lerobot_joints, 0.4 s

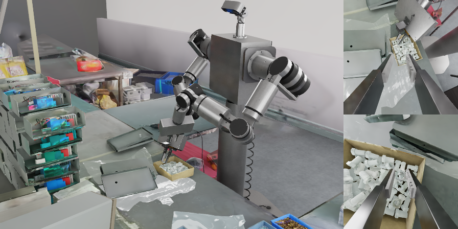R joints 140 -109 -17 53 24 -51 -108, 404 17 58, 47 28 -83, 50 -87 0, 19. L joints -128 -81 144 -94 -57 80 32, 406 143 226, -5 -55 -83, -100 6 3, 22. Camera 951 1612 924, -32 -88 -34, -94 35 0
{"right_j1.pos": 139.7, "right_j2.pos": -108.9, "right_j3.pos": -17.3, "right_j4.pos": 52.7, "right_j5.pos": 24.4, "right_j6.pos": -51.0, "right_j7.pos": -107.7, "right_grip.pos": 24, "left_j1.pos": -128.2, "left_j2.pos": -80.7, "left_j3.pos": 144.4, "left_j4.pos": -94.0, "left_j5.pos": -57.1, "left_j6.pos": 80.4, "left_j7.pos": 32.1, "left_grip.pos": 28}

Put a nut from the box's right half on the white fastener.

{"right_j1.pos": 140.4, "right_j2.pos": -108.1, "right_j3.pos": -16.2, "right_j4.pos": 55.8, "right_j5.pos": 23.5, "right_j6.pos": -53.6, "right_j7.pos": -107.3, "right_grip.pos": 0, "left_j1.pos": -128.2, "left_j2.pos": -80.7, "left_j3.pos": 144.4, "left_j4.pos": -94.0, "left_j5.pos": -57.1, "left_j6.pos": 80.4, "left_j7.pos": 32.1, "left_grip.pos": 28}
